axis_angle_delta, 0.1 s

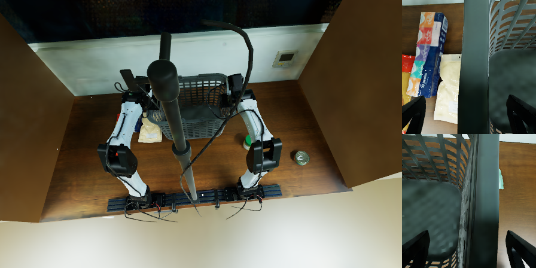R 429 -216 254, 59 1 -80, 5 -100 2, 79. L 445 202 251, 56 7 -82, 2 -100 -7, 79. Camera -164 -29 1014, 47 -3 -88, -8 -100 -1

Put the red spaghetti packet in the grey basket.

right position: -0.5 -0.9 3.4; rotation: 0.48 -0.57 -0.67 4.8; gripper: 8.0
left position: -0.8 -1.0 4.0; rotation: -0.83 -0.52 -0.19 5.7; gripper: 8.0
